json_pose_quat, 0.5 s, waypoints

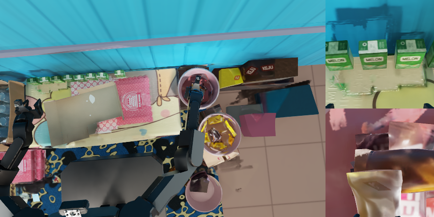R 548 -518 21, 33 -9 -94, -28 -96 0, 21. L 534 324 201, 82 0 -57, -1 -100 -1, 59. Camera 342 -328 1377, 9 0 -100, -8 -100 -1
{"right": {"position": [0.548, -0.518, 0.021], "rotation": [0.022, 0.975, -0.140, 0.173], "gripper": 0.021}, "left": {"position": [0.534, 0.324, 0.201], "rotation": [0.002, -0.886, 0.006, -0.463], "gripper": 0.059}}

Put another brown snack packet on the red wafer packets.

{"right": {"position": [0.554, -0.516, 0.007], "rotation": [0.024, 0.975, -0.137, 0.171], "gripper": 0.020}, "left": {"gripper": 0.060}}
